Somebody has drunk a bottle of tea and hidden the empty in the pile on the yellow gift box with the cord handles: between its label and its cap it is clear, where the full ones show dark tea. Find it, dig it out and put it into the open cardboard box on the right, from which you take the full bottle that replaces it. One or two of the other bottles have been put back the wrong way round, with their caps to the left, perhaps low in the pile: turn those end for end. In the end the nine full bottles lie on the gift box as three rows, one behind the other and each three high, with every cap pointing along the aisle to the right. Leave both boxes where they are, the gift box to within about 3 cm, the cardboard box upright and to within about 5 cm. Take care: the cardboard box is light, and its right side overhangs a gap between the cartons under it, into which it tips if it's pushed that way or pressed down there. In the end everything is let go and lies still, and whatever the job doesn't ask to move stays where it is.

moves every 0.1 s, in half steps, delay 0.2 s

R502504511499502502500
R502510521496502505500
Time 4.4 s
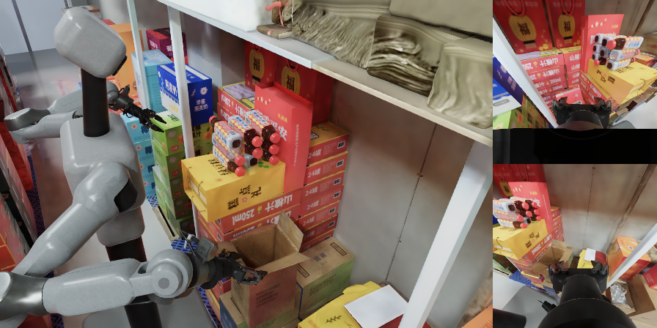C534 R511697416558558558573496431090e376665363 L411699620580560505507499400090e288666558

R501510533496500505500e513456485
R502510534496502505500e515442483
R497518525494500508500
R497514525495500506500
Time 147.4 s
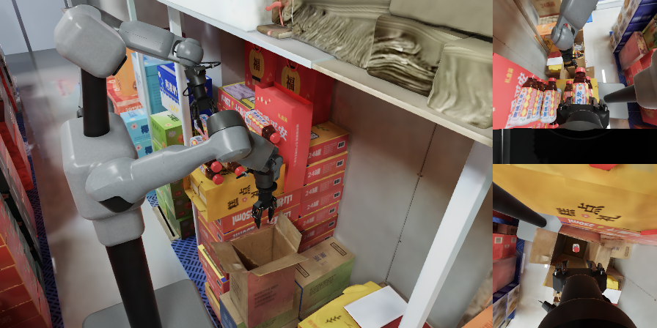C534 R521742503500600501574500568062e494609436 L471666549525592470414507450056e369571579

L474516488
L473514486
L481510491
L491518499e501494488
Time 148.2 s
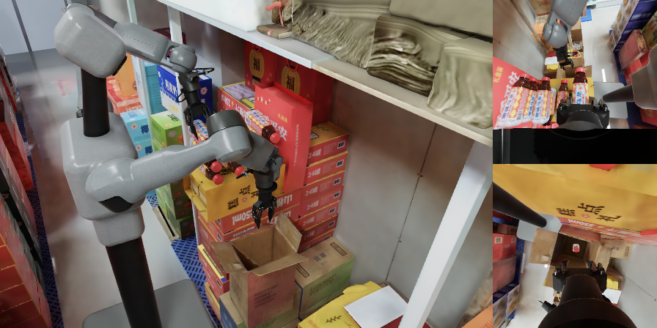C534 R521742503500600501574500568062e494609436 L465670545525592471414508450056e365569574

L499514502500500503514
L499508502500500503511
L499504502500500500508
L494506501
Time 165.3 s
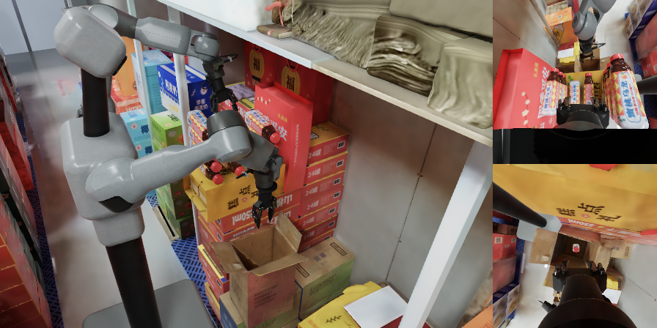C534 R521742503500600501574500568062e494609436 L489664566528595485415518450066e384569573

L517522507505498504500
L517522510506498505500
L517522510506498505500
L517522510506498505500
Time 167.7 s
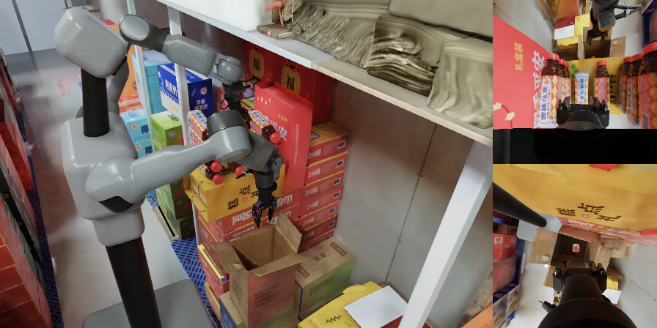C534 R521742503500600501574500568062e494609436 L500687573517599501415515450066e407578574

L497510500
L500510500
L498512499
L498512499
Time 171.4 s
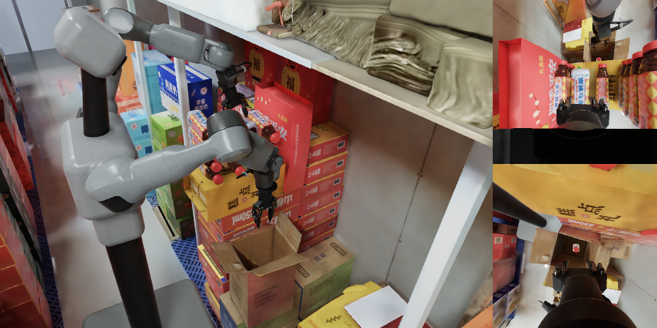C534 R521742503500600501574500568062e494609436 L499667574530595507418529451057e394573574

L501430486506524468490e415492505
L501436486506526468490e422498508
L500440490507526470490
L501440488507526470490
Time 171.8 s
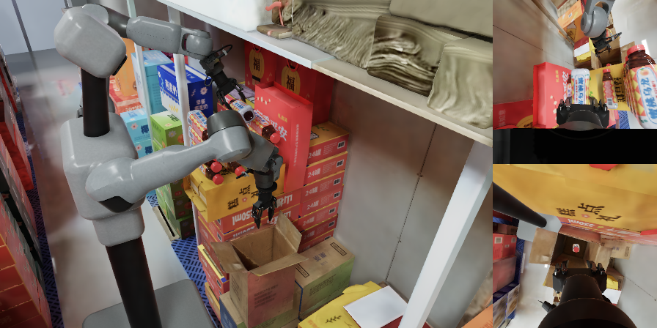C534 R521742503500600501574500568062e494609436 L499653571550586504420548463057e377570577

L502438487508526469490
L502436487508526469490
L502438487508526469490
L502436487506526468490e451542543
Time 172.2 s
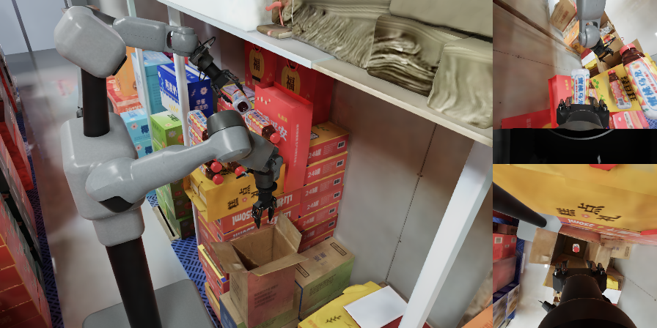C534 R521742503500600501574500568062e494609436 L500641569569572495428567483057e362574583

L502444487504522474490e461540541
L502448487505520476490
L501462491503512485490
L502478497500502493490
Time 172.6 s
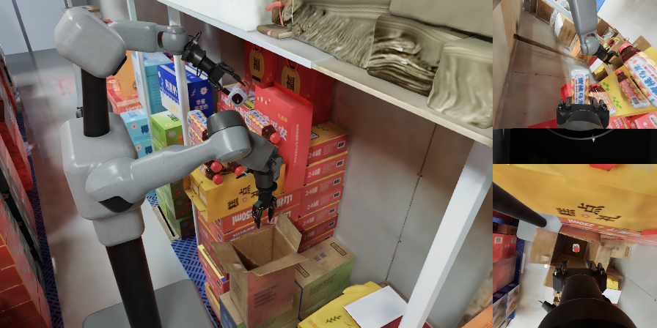C534 R521742503500600501574500568062e494609436 L500631566579559485440580498057e354581590

L503486500
L503486500
L503486500
L503486500
L503490500
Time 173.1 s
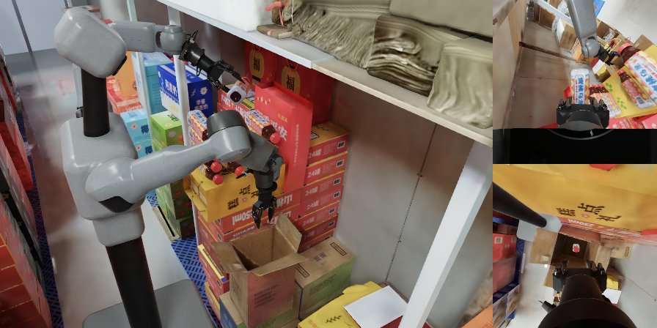C534 R521742503500600501574500568062e494609436 L500629566581556483443582500057e352583591

L503492500
L500494500
L502496501
hold
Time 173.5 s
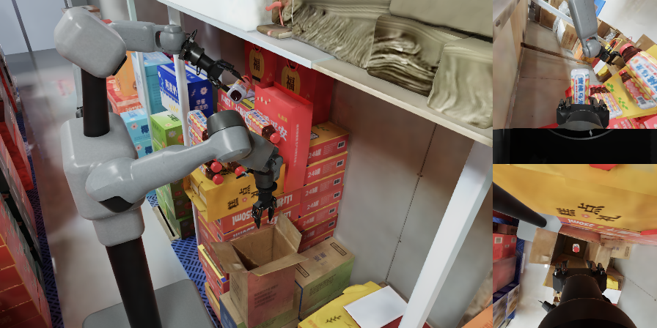C534 R521742503500600501574500568062e494609436 L500628565581556483444583500057e352583591

hold
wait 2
L500500500532522494490
L500500500567544487490
L497504498575550485490
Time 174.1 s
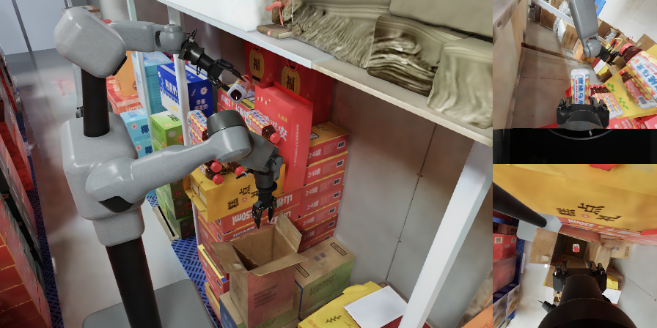C534 R521742503500600501574500568062e494609436 L500628566582555483445583506057e352583591

L495506496574550487490e496512512
L496506499574550487490e497520520
L498504496572550486490
L498506496572550486490
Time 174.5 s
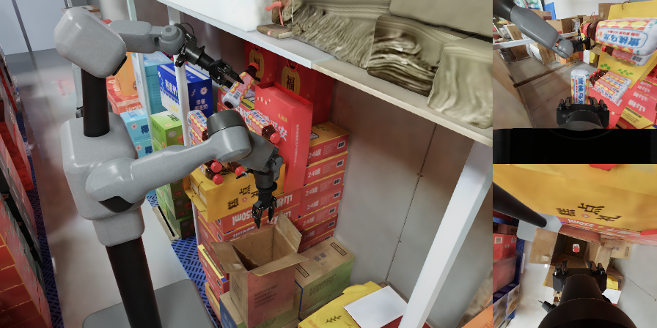C534 R521742503500600501574500568062e494609436 L500627566582555484468567567057e351583592

L498506496574550487490
L498504496574550487490
L498502496573550484490e501524523
L500502500573550484490
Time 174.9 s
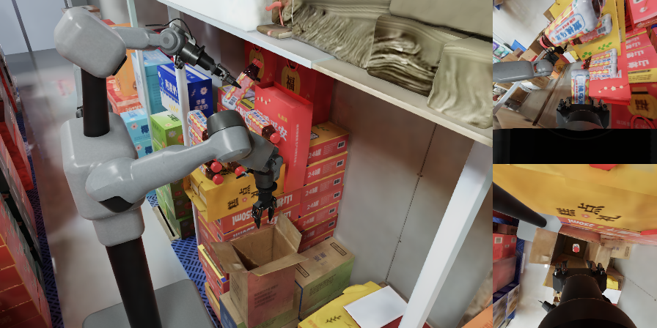C534 R521742503500600501574500568062e494609436 L500627566582555484507519598057e351587595

L500504497572550486490
L503512500547532497490
L506520505521512508490
L505516506510502507490e514464468
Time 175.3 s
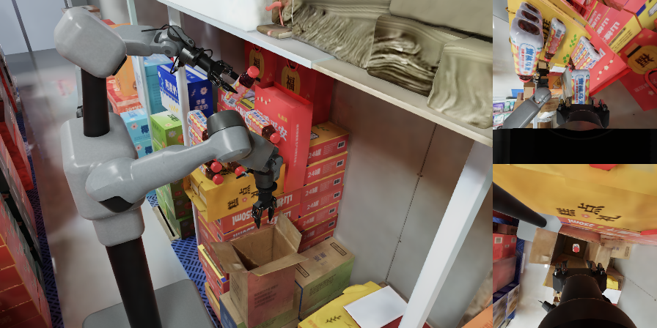C534 R521742503500600501574500568062e494609436 L500628565581556483539470587057e351590598

L507518508510502507490e512460464
L504520508515506511490
L506526509516506512490
L507520510513504509490
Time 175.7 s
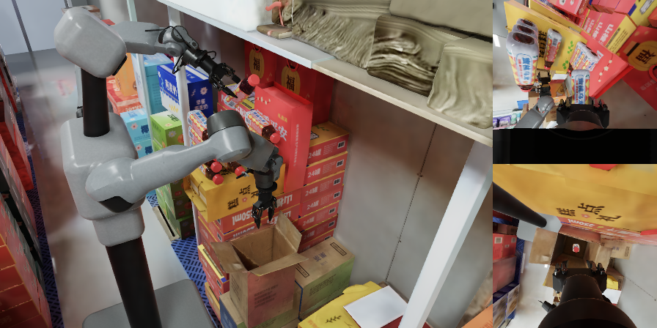C534 R521742503500600501574500568062e494609436 L500633565576563484547463580057e354584594

L507524508512504511490e526468467
L509524509513504512490e529464460
L507526510516506512490
L507520510513504509490
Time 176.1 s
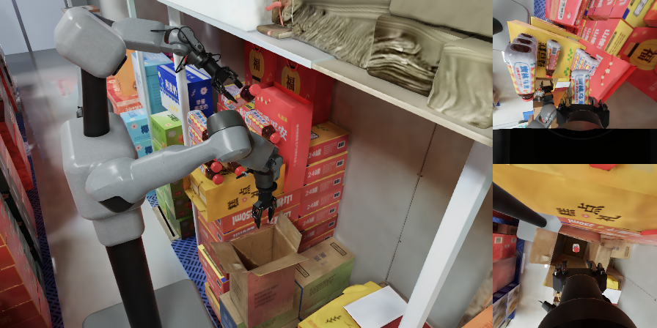C534 R521742503500600501574500568062e494609436 L500639565568572487556461573057e360578588

L507524508513504509490
L507526508516506512490
L507528508515506513490e538474461
L509520509513504509490e532478464
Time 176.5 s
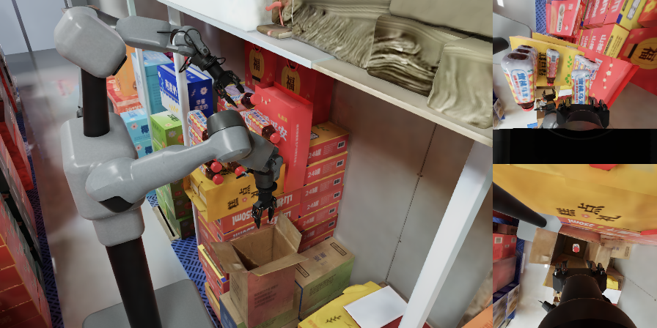C534 R521742503500600501574500568062e494609436 L501644566560579492563459566057e366574582

L507522510515504511490
L509526509515506511490
L510528507516508512490
L507522508513506509490
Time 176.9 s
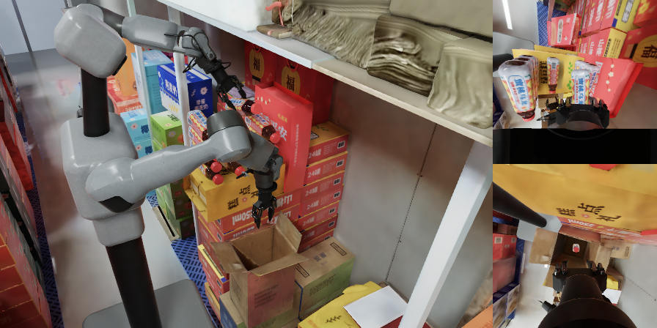C534 R521742503500600501574500568062e494609436 L501650567552585497570459558057e373570576

L507522508510504510490
L505526506509504511490
L507528508509504511490
L507528508511502513490
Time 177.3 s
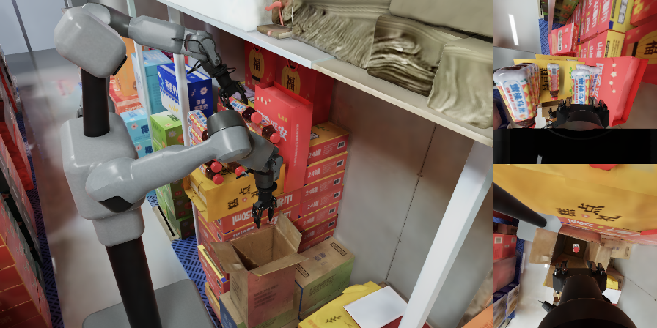C534 R521742503500600501574500568062e494609436 L502655567544590502576461552057e380568572

L507522508507502510490
L505522506503500510490e529510508
L504526508500498510490e530514517
L503530502499500512490
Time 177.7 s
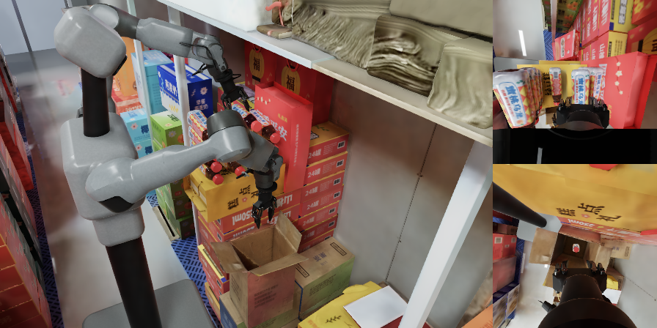C534 R521742503500600501574500568062e494609436 L502661568535593506581466548057e387568569

L505528504501500513490
L506528505500498510490
L505526506500498510490e532516511
L502528507499498512490e532518514
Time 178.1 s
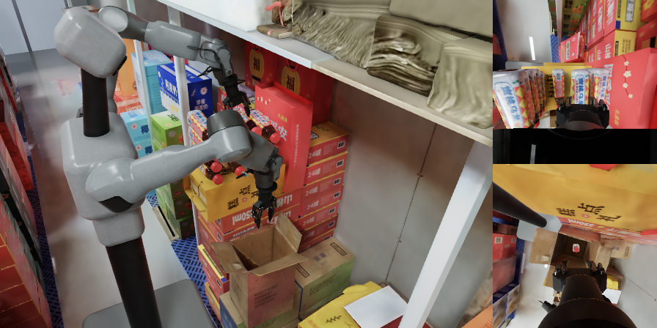C534 R521742503500600501574500568062e494609436 L502667567526596505584475548057e394571570

L505528504497498510490
L504528505499498512490
L504530505501498513490
L505530506501498513490
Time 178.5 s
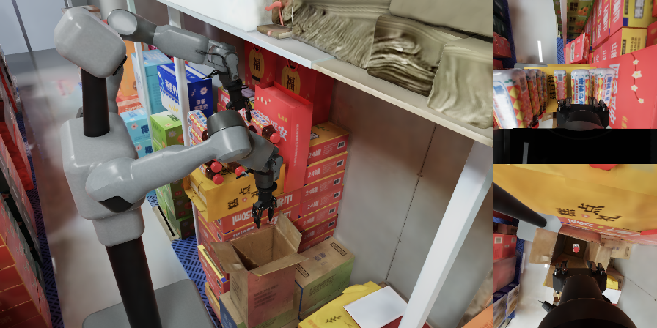C534 R521742503500600501574500568062e494609436 L502672568517598504585483549057e401574571

L502530507500498510490e532522514
L504530508501498506490e521522523
L503530502
L502530501499500502490
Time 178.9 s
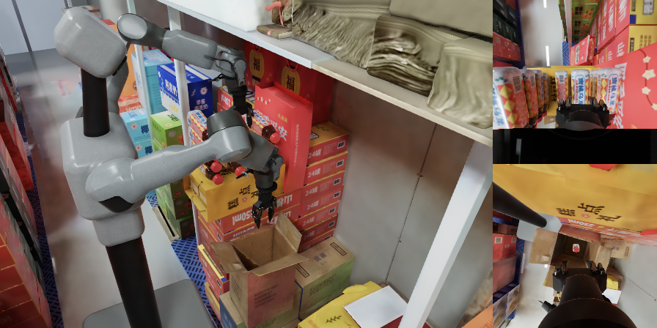C534 R521742503500600501574500568062e494609436 L502678568509600504586491550057e408577571

L500530503499500504490
L500534503
L504532505
L502532504500498503490
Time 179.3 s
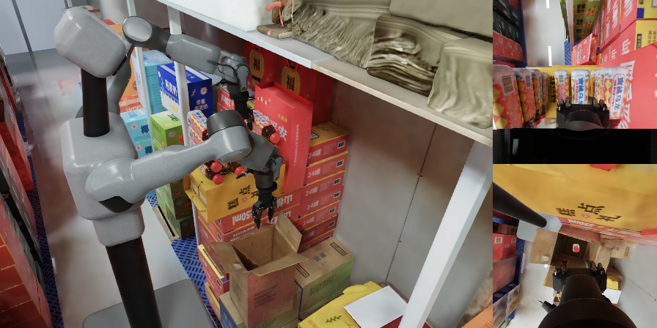C534 R521742503500600501574500568062e494609436 L502684568506600503586494550057e411580574

L496522502
L500522503e505514516
L502526504e505516521
L502534501
